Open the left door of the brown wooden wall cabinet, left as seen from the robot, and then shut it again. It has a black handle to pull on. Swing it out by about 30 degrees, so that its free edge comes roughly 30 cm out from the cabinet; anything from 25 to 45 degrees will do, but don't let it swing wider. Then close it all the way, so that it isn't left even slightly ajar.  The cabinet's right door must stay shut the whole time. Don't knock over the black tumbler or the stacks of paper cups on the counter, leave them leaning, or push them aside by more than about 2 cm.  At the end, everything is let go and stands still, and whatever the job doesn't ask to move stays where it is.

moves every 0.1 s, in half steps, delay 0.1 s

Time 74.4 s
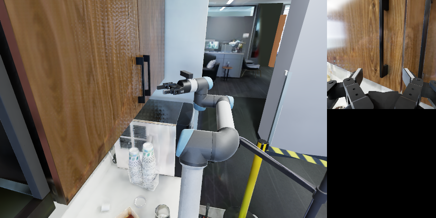C525 R488578471409500459459500591059

R429486463500500500487
R434492466500500500478
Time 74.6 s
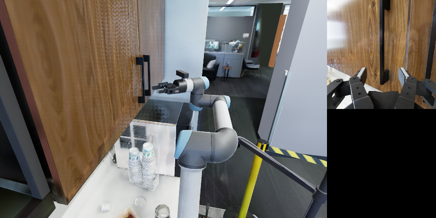C525 R482577468409500459459500591047

R442494469500502500488
R454498475500502500483
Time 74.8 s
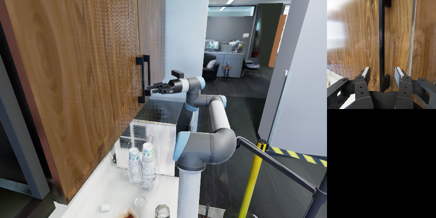C525 R476576466409500459459500591036

R461498479502500501492
R474498485502500501493
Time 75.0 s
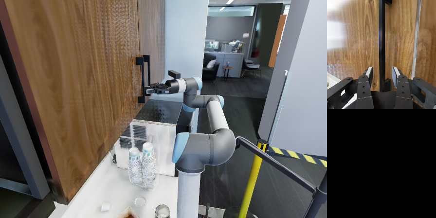C525 R473576464409500459459501591028

R480498486
R491498491
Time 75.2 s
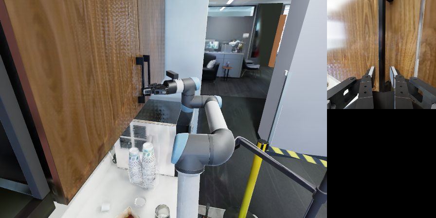C525 R471576463409500459459500591028

R495498493
R500498496
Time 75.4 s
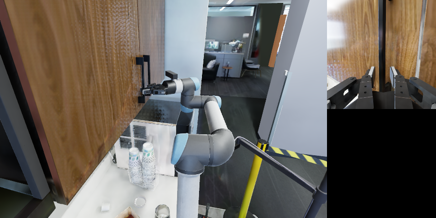C525 R470576463409500459459500591028

R500498496
hold
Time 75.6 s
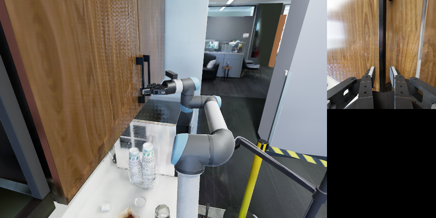C525 R470576463409500459459500591028

hold
hold
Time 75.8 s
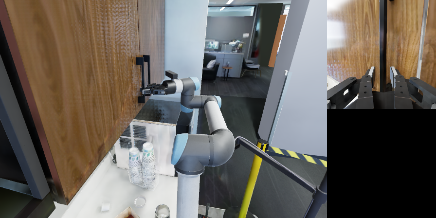C525 R470576463409500459459500591028

R503500499500500500492
R505500498500500500492
R509500495500500500492
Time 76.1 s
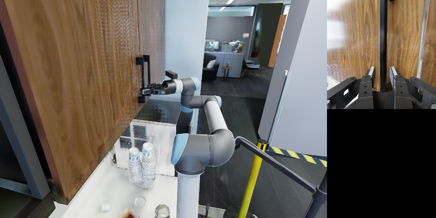C525 R470576462409500459459500591020

R511500496
R527500491500502500500
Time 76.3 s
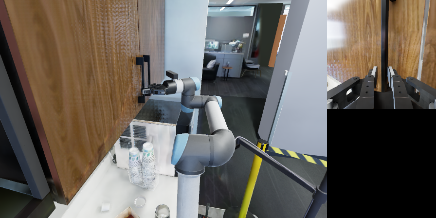C525 R471576462409500459459500591020

R540500486
R560500478500506500500
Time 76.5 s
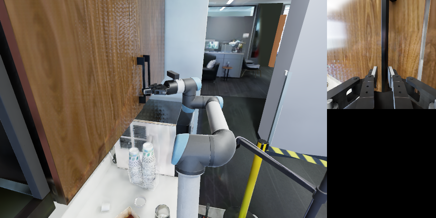C525 R475576461408500460460500592020

R568500475
R579500470500508500500
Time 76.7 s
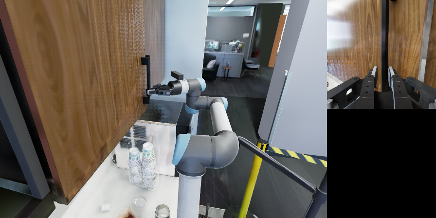C525 R480576459407500462462500593020

R584500465500506500500
R586500460500508500500
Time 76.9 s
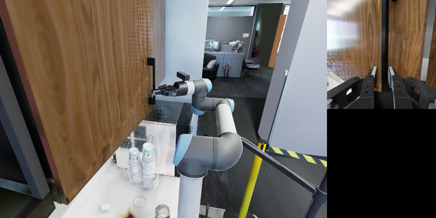C525 R488576456407500464464500593020

R587500458500508500500
R584500454500508500500
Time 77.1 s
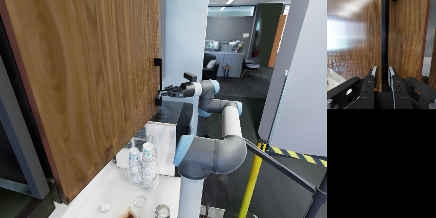C525 R496576452406500466466500594020

R584500452500508500500
R583500449500508500500
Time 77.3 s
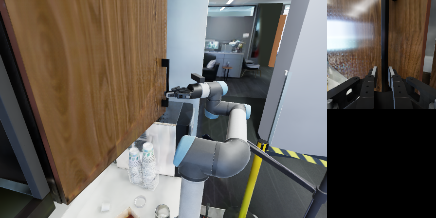C525 R503576448405500469469500595020

R581500448500508500500
R580500445500508500500
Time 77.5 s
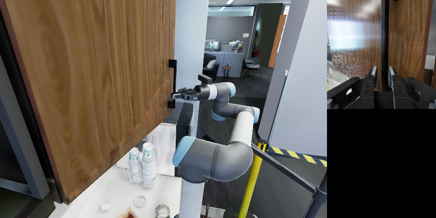C525 R511576444404500471471500596020

R576500444501508498500
R572500444500508500500
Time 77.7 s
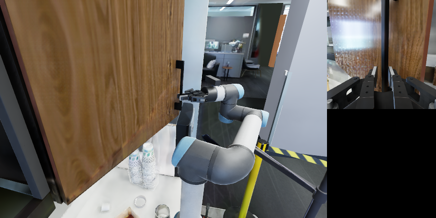C525 R518576438403500474474500597020

R567500444500506500500
R557500452500506500500
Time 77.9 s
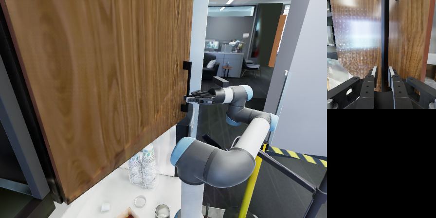C525 R524576433403500476476500597020

R550500457
R532500471
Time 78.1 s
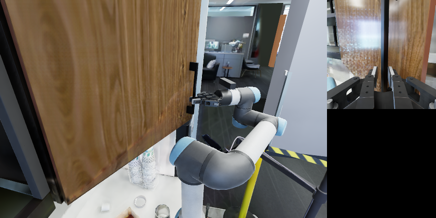C525 R528576429403500478478499597020

R524500478497502501500
R511500492
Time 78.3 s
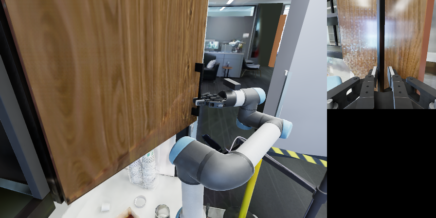C525 R530576427403500478478500597020

R506500496
hold
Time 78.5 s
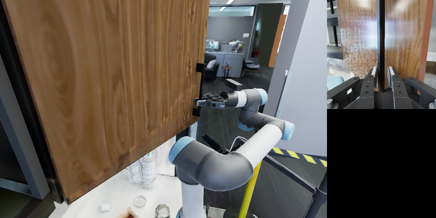C525 R531576427402500478478500598020

hold
hold
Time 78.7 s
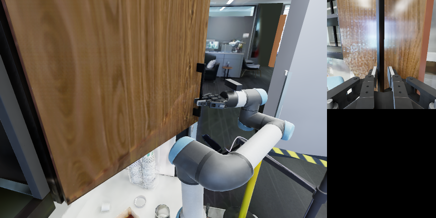C525 R531576426402500479479500598020

R495500511
R488500521
R471500537500496500500
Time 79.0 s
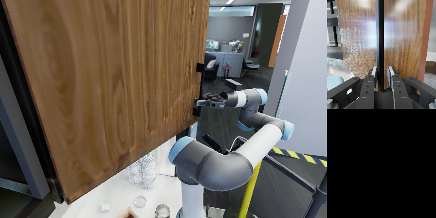C525 R530576428402500478478500598020

R461500548
R445500558500494500500
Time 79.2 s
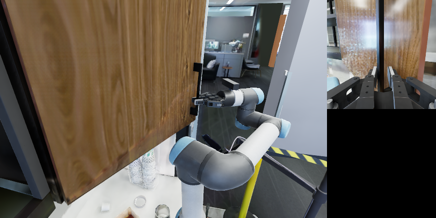C525 R527576431403500477477500597020

R438500559500494500500
R429500559500492500500
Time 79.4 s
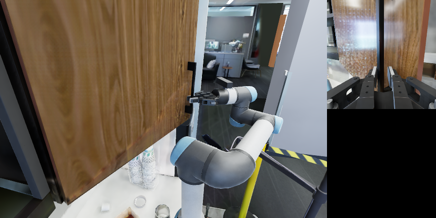C525 R521576437403500475475500597020

R426500560500492500500
R423500558500492500500
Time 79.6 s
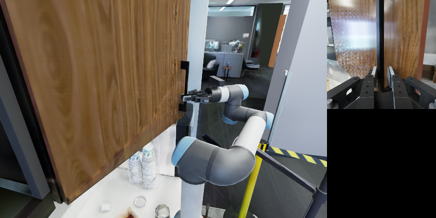C525 R514576442404500473473500596020

R419500556502492501500
R416500553502492501500
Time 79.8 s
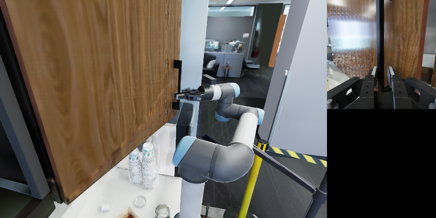C525 R507576446405500470470500595020

R416500553500492500500
R416500550501492498500
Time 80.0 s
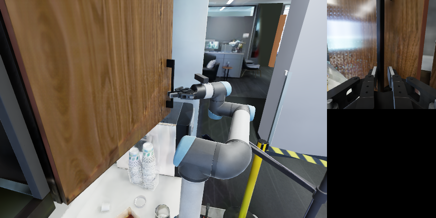C525 R499576451405500468468500595020

R415500547500492500500
R415500541500492500500
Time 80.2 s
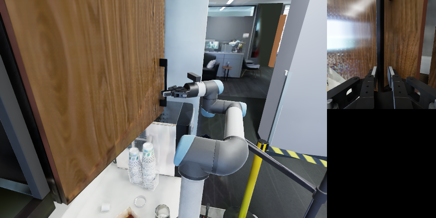C525 R492576455406500465465500594020

R417500538500492500500
R424500532500494500500
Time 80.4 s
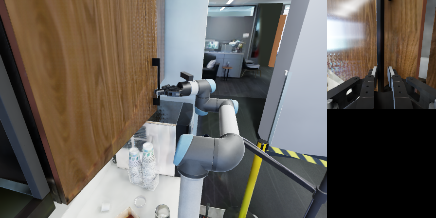C525 R484576458407500463463500593020

R431502528500494500500
R444502524
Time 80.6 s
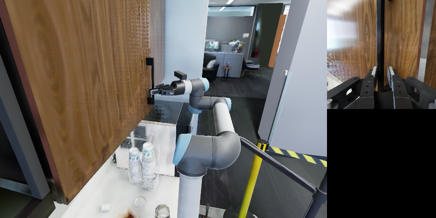C525 R478576460408500461461500592020

R451502518500496500500
R467500513
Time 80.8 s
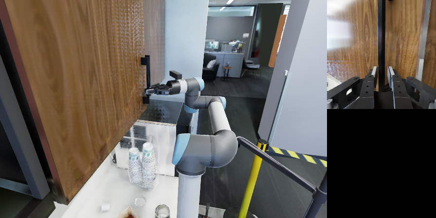C525 R473576462408500460460500592020

R476500508
R488500507
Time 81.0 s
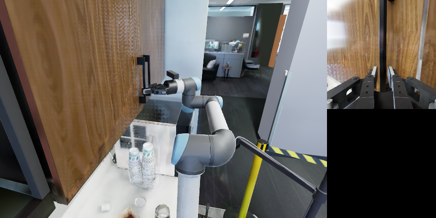C525 R471576463408500460460500592020

R489502508
R492500507500498500500
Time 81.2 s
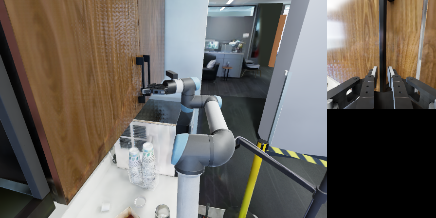C525 R470576463408500460460500592020

R490500506
R494500504
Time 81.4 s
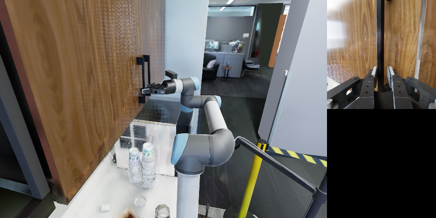C525 R470576463409500459459500591020

R496502503
hold
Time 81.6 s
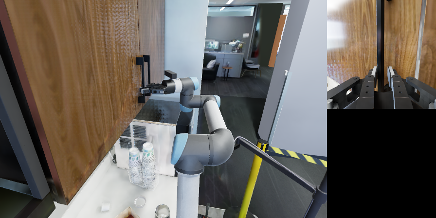C525 R469576463409500459459500591020

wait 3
R508500502
R515500501
R528500507500500500510
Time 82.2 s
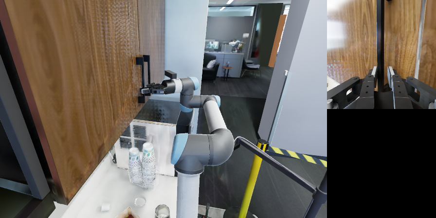C525 R470576464409500459459500591020

R534500512500500500510
R552500521500500500525
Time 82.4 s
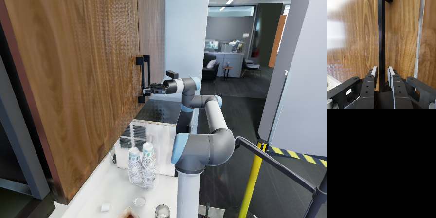C525 R473576464409500459459500591029

R564500524500500500516
R573500529500500500530
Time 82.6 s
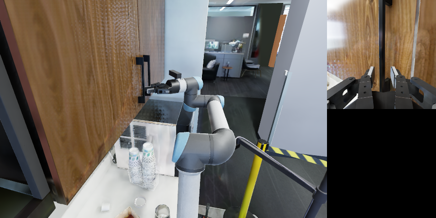C525 R478576467409500459459500591043

R572500531500500500517
R562500528500500500529
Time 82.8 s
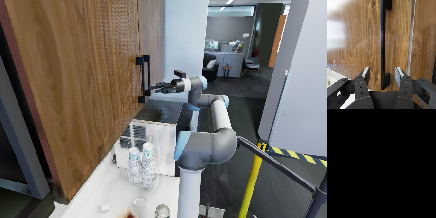C525 R485576469409500459459500591059

R554500526500500500516
R536498518500500500524
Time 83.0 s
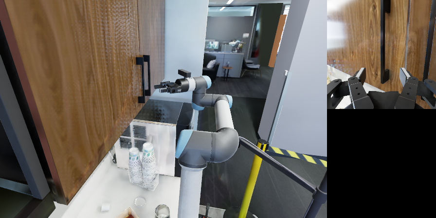C525 R490576471409500459459500591074

R525500512500500500512
R511500505500500500510
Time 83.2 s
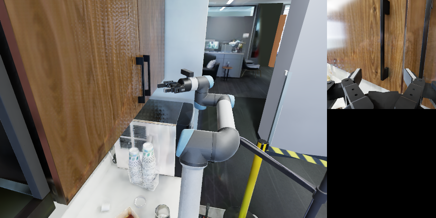C525 R492576472409500459459500591085

R507500504
hold
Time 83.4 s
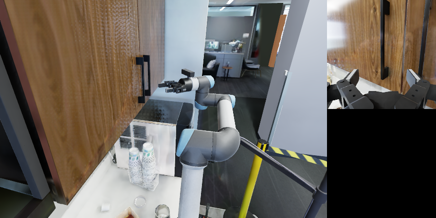C525 R493576473409500459459500591085

hold
hold
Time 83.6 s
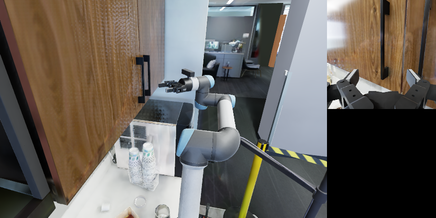C525 R493576473409500459459500591085

hold
hold
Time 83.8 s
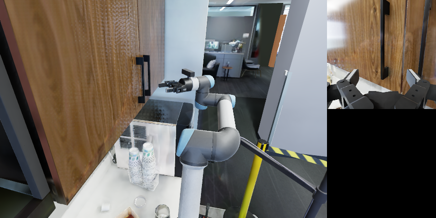C525 R493576473409500459459500591085

hold
hold
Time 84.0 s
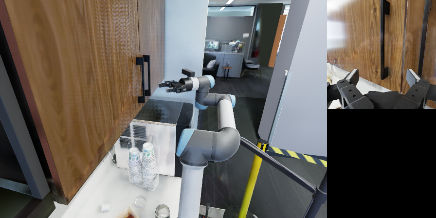C525 R493576473409500459459500591085

hold
hold
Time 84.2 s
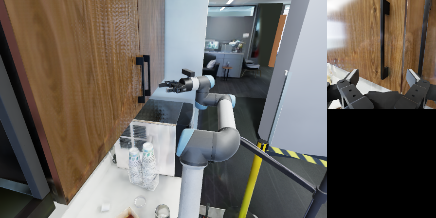C525 R493576473409500459459500591085

hold
hold
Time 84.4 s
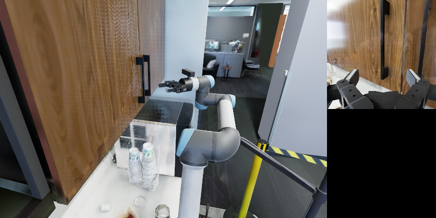C525 R493576473409500459459500591085

hold
hold
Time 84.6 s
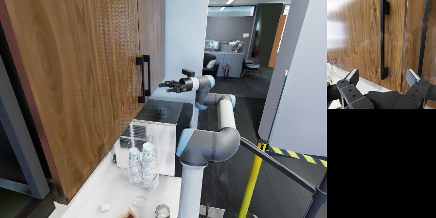C525 R493576473409500459459500591085

done
